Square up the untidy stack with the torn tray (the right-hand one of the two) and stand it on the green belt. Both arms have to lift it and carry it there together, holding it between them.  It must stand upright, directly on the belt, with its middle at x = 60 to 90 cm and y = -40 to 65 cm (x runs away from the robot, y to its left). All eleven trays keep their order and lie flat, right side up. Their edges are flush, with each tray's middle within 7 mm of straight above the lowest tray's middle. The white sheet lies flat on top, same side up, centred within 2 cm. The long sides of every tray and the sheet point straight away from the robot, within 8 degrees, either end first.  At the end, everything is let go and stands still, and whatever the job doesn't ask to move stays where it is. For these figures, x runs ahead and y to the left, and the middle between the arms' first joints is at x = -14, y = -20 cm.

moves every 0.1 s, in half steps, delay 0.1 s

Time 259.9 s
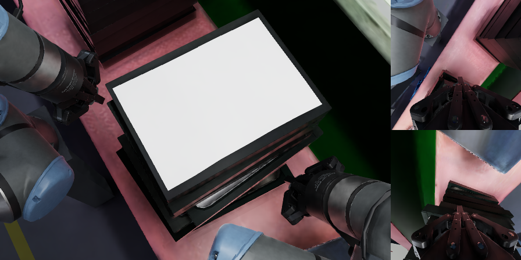C571 R540661279481592533430511429000 L455654316519597515537478590000

R487480499497506501500 L518484523499516494500
R488480500497508501500 L519484522499516494500
R488480500497506501500 L520486520499518494500
R487482501497506501500 L523486519500518493500
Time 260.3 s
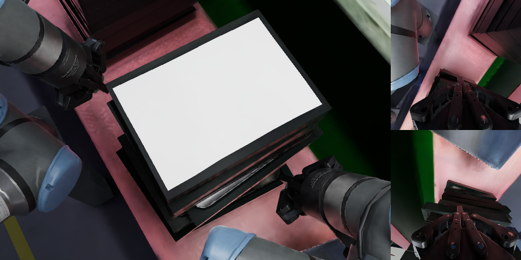C571 R538658278482593532427510432000 L458651320523596513546477586000

R487480501497506501500 L524486518500518493500
R486480500497508501500 L524486518500516493500
R487480501497506501500 L527486517502516494500
R487482501497506501500 L527486517500516493500
